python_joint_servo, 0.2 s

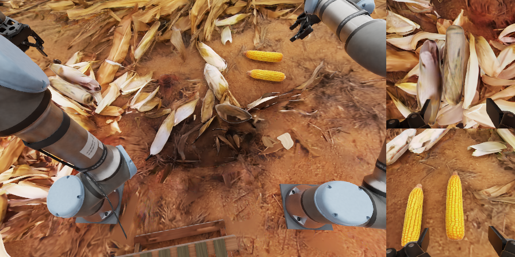R joints -94 -138 -57 -71 120 -83, 807 -455 376, 9 50 -86, 98 -18 -1, 87. L joints -49 -97 -93 -82 90 154, 489 648 516, -1 -2 -100, -92 40 1, 81. Camera -43 2 1047, 43 4 -90, 2 -100 -3
right.servo_j([-1.638, -2.417, -1.002, -1.234, 2.095, -1.443])
right.gripper.move(0.087)
left.servo_j([-0.854, -1.688, -1.618, -1.426, 1.566, 2.689])
left.gripper.move(0.081)

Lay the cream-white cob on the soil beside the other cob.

right.servo_j([-1.636, -2.412, -0.998, -1.240, 2.089, -1.441])
right.gripper.move(0.088)
left.servo_j([-0.853, -1.687, -1.614, -1.428, 1.566, 2.689])
left.gripper.move(0.082)
